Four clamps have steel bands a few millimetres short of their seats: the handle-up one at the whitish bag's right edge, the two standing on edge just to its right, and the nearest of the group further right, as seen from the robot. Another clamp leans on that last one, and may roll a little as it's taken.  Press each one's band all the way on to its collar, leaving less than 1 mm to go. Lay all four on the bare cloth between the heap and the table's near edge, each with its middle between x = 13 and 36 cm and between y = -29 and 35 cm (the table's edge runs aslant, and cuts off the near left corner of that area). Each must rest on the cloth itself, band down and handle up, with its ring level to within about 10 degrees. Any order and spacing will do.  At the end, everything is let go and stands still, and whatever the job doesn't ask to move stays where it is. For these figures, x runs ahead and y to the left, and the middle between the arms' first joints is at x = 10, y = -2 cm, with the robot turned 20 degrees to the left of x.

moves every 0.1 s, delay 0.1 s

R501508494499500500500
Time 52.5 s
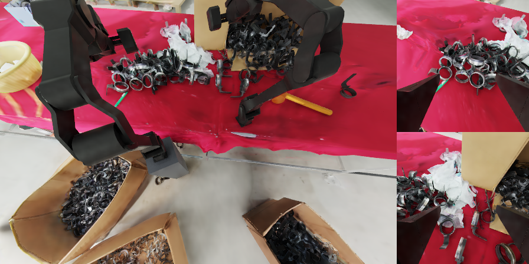C566 R526568410472565570592498539087 L421571366472566569593500538087

R502516489497500500500
R504530481487502499500
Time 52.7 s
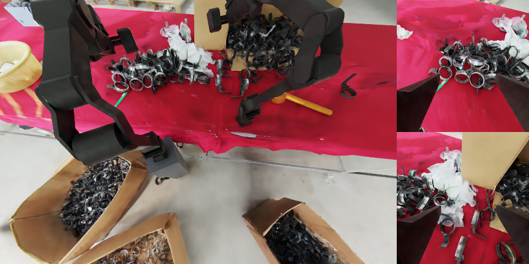C566 R527570409472566569592498539086 L421571366472566569593500538086

R505538475479505498500
R505544474469509496480
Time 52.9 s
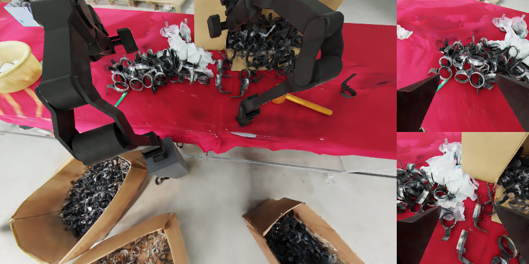C566 R528578403475576560593502536086 L421571366472566569593500538086

R504545477463513494480
R504547480461515491476
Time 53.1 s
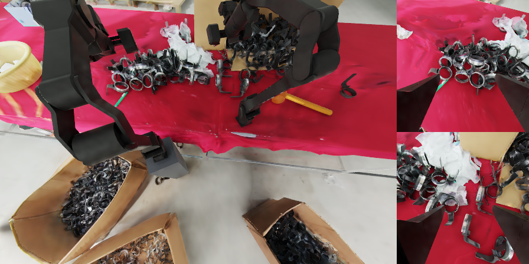C566 R529587399483590541596506527056 L421571366472566569593500538086

R504548483463516489495
R503546488471513491490
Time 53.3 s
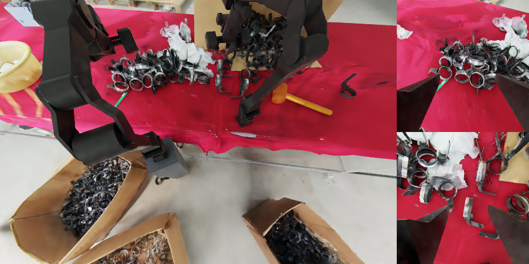C566 R530594396491597524598505518052 L421571366472566569593500538086

R501543492479510492507
R500532496489506495500
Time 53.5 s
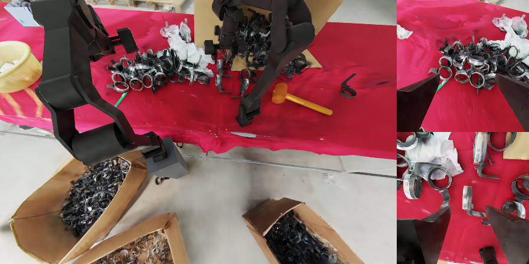C566 R531603393499600506600501508051 L421571366472566569593500538086

R500523498495503498500
R500510499
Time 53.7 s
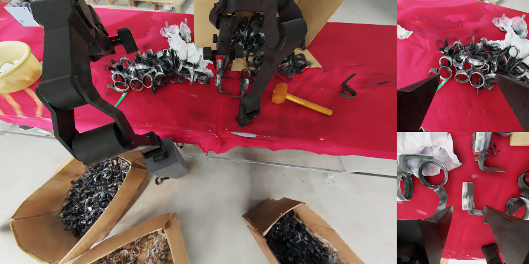C566 R530609392502600499600498505049 L421571366472566569593500538086

R500504500
hold
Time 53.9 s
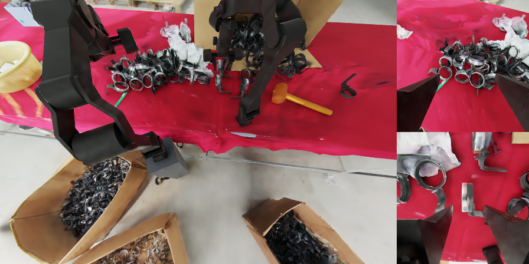C566 R531611392502600498600498504049 L421571366472566569593500538086

hold
hold
R500507499500500500489
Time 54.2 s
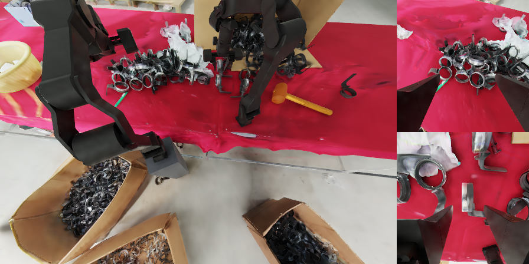C566 R531611392502600498600498504049 L421571366472566569593500538086

R500513498500500500489
R501522498
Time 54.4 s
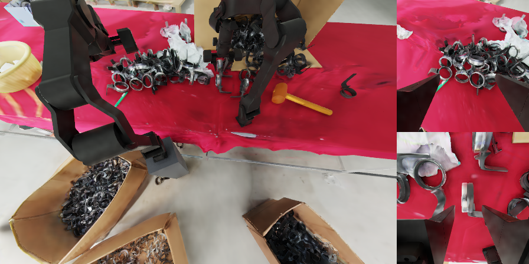C566 R531613392502600498600498504037 L421571366472566569593500538086

R500527499500500500506
R500523499
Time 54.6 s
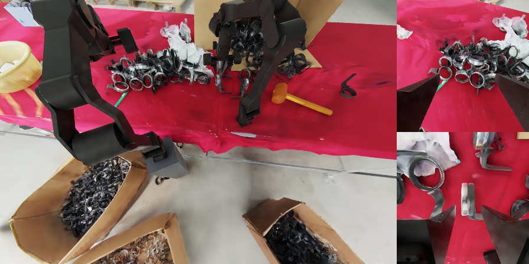C566 R531619392502600498600498504037 L421571366472566569593500538086

R500516500
R500508500500500500463
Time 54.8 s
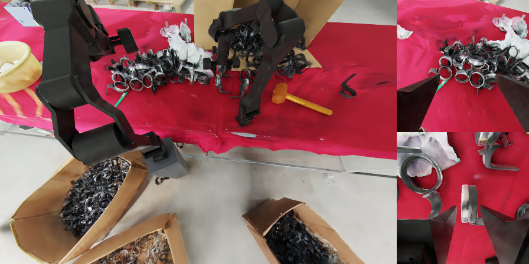C566 R531622392502600498600498504037 L421571366472566569593500538086

R500503500500500500463
R500500500500500500477
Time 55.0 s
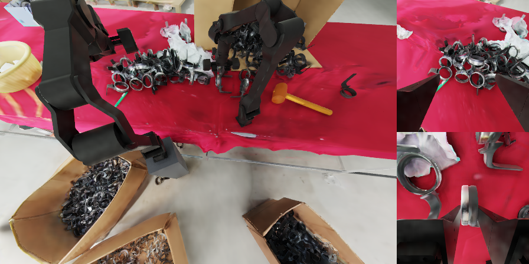C566 R531623392502600498600498504016 L421571366472566569593500538086

R500500500500500500485
R500500500500500500485
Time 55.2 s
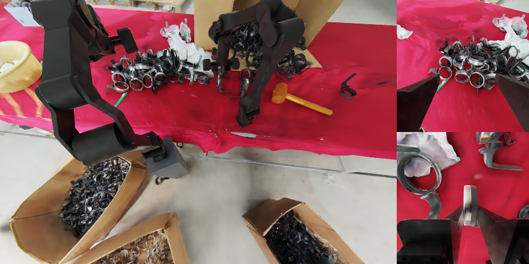C566 R531623392502600498600498504016 L421571366472566569593500538086

R500500500500501500485
hold
hold
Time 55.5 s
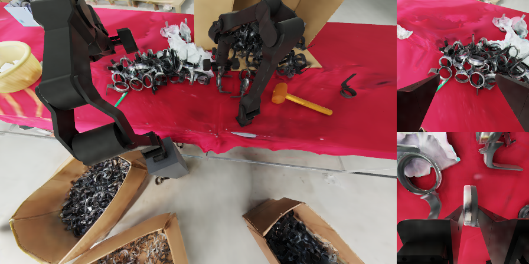C566 R531623392502600498600498504016 L421571366472566569593500538086

hold
hold
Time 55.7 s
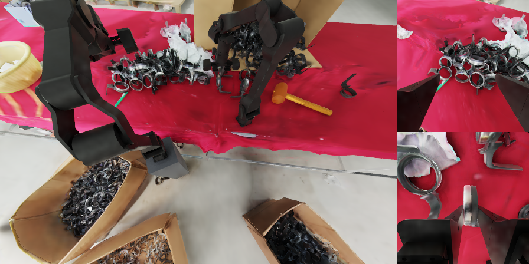C566 R531623392502600498600498504016 L421571366472566569593500538086

R501490499
R500479500
R498460500
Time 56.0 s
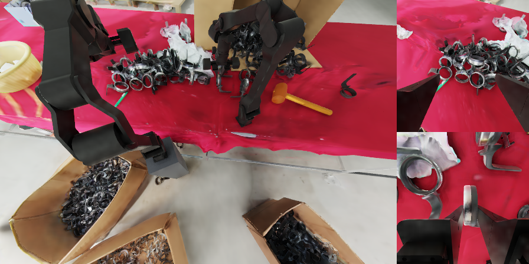C566 R531621392502600499600498504016 L421571366472566569593500538086

R496448498
R486445494505485501490
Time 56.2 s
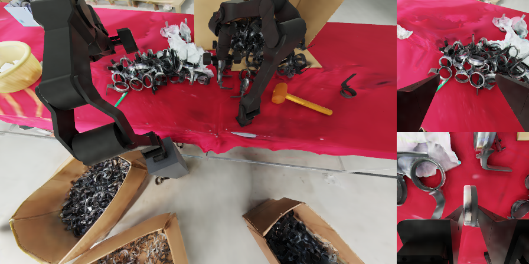C566 R530612392502600499600498504016 L421571366472566569593500538086

R478449488508470501490
R471465486513460502490
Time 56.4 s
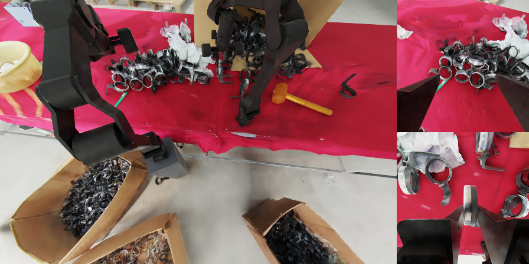C566 R527601390501600502599499516016 L421571366472566569593500538086

R470479485514457502490
R468490484515456501490
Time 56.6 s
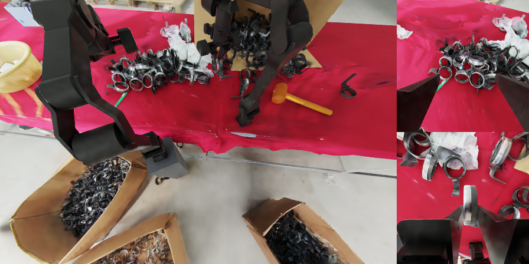C566 R519594386496599512587497550016 L421571366472566569593500538086

R467493483516457501490
R465497482517458500490
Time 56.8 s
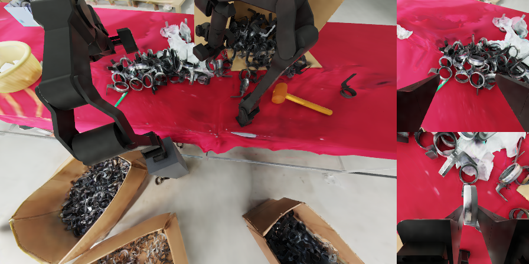C566 R513593383490597521567491573016 L421571366472566569593500538086

R463499481517457500490
R461501479518457500490
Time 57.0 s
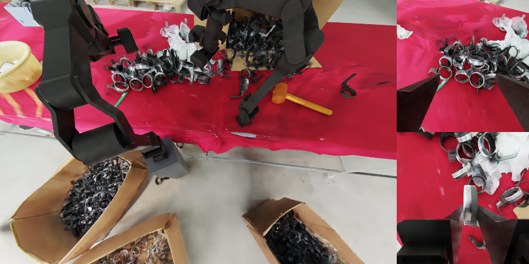C566 R507593380485595526550485585016 L421571366472566569593500538086

R460503478519458500490
R456506476520459501490
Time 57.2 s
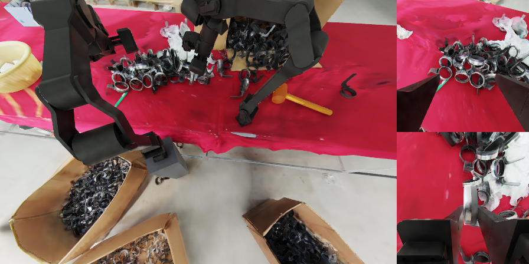C566 R497593375474591532515471594016 L421571366472566569593500538086

R453507475520459501490
R450510472522460501490
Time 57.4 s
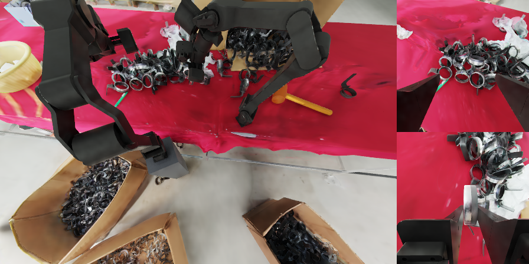C566 R490594371466587535496461592016 L421571366472566569593500538086

R446512470523460501490
R443518469524463502490
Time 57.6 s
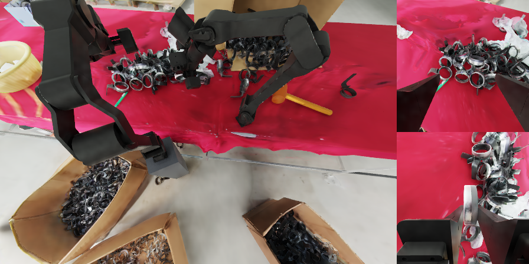C566 R480597365455582536471448581016 L421571366472566569593500538086

R441521468524465503490
R441526467521469503490
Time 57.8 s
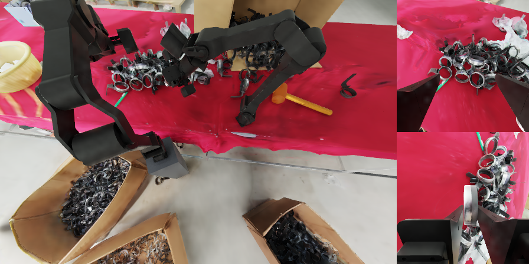C566 R469601359444575535453436561016 L421571366472566569593500538086

R442528467519473503490
R448535471514480503490
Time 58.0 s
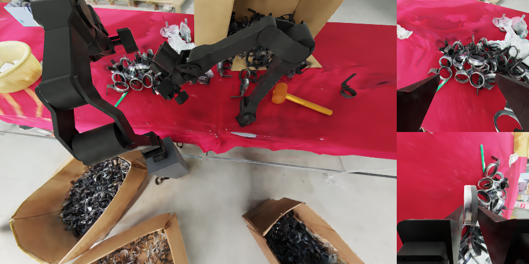C566 R457606352435569532443428540016 L421571366472566569593500538086

R453541474510485503490
R468540483504491501490
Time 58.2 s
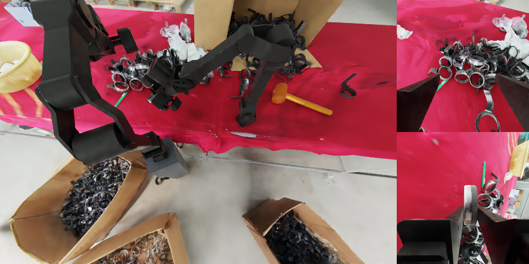C566 R447614347430565529440424526016 L421571366472566569593500538086

R480535488502495500490
R490524495
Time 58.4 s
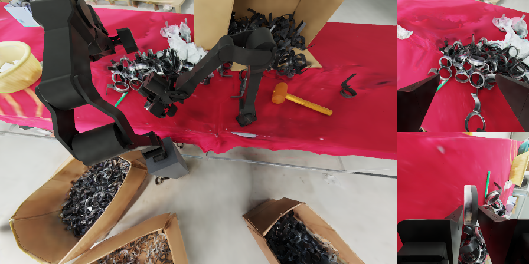C566 R441622343428564527439423520016 L421571366472566569593500538086

R496517498
R499507499
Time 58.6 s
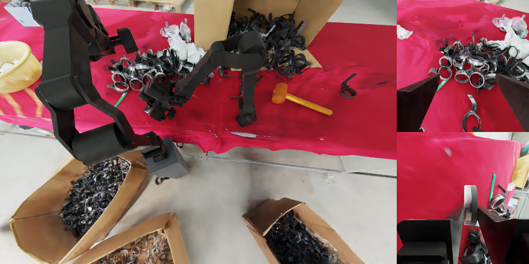C566 R439627342428564526439423520016 L421571366472566569593500538086

R500503500
R501503500
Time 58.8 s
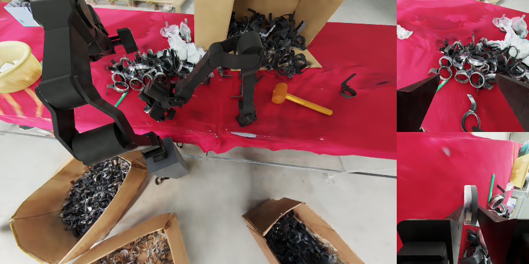C566 R439627342427563527440422520016 L421571366472566569593500538086

R501503500
R501503499
R501502500
hold
R501502500
R501501500499500500524
R501501500499500500524
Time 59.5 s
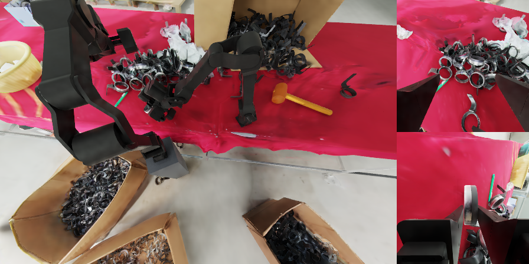C566 R439627342427563527440422520016 L421571366472566569593500538086

R501501500500500500540
R499497499500500501523
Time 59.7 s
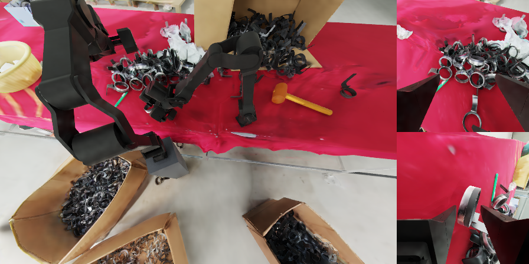C566 R440629343428565526439424520049 L421571366472566569593500538086

R499496500500500501527
R499497500500500501514
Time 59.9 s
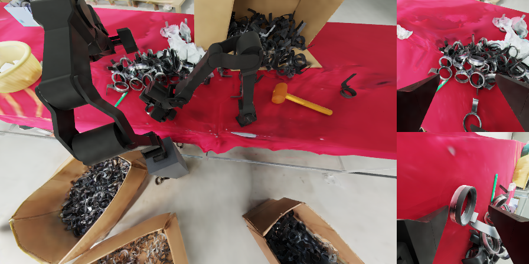C566 R440628342428564526439423520065 L421571366472566569593500538086

R500499499500500500507
hold
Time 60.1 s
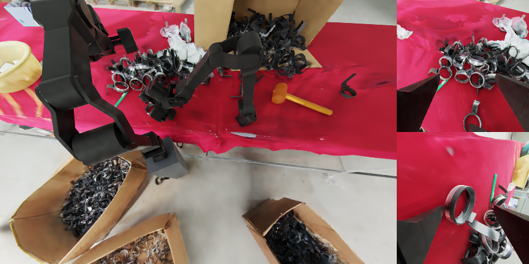C566 R440628342428564526439423520077 L421571366472566569593500538086

hold
hold
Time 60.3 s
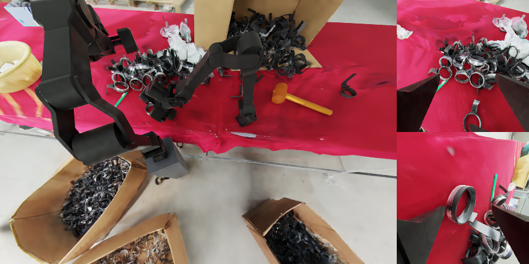C566 R440628342428564526439423520074 L421571366472566569593500538086

hold
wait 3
R506493499
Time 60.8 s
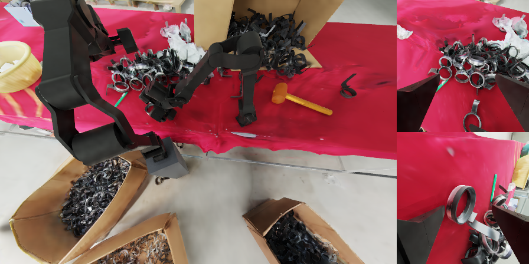C566 R440628342428564526439423520074 L421571366472566569593500538086

R513486498
R521471502498502500500
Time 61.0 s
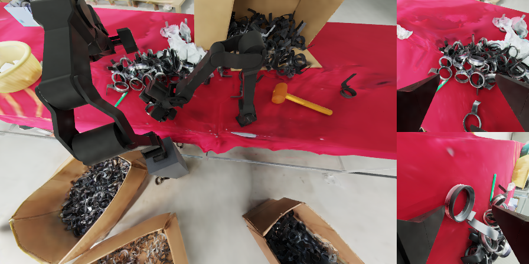C566 R441626342428564526439423520074 L421571366472566569593500538086

R527461508496505499500
R537457522488516496500
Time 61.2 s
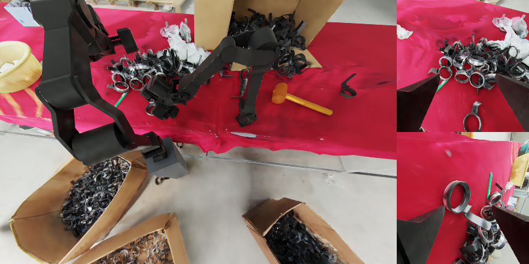C566 R445620342428565527439424522074 L421571366472566569593500538086

R544456532480525494500
R548463541475534493500
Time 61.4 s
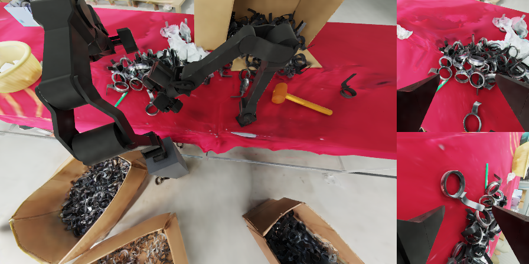C566 R453611347434569529441428537074 L421571366472566569593500538087

R549471544474538493500
R549480545475540494500
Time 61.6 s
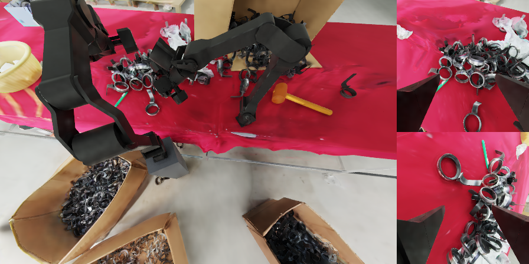C566 R465602358449580532454443568074 L421571366472566569593500538086

R549484546477541495500
R548489546479543496500
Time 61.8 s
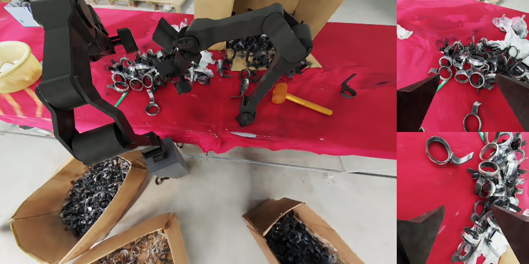C566 R472599365458585532469453583074 L421571366472566569593500538086

R547492546480543497500
R547496546482544497494
